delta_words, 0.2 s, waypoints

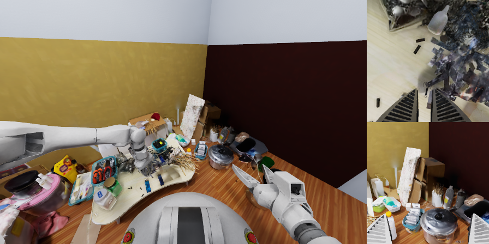R 287 436 299, 1 34 94, 100 -1 -1, 119. L -231 672 418, 1 100 2, 54 -2 84, 21. Base. Camera 706, 0 55 84, 100 0 0

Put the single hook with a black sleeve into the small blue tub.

R right 0 L left 2 down 4 away 2 cw 2 open 1 B500500500
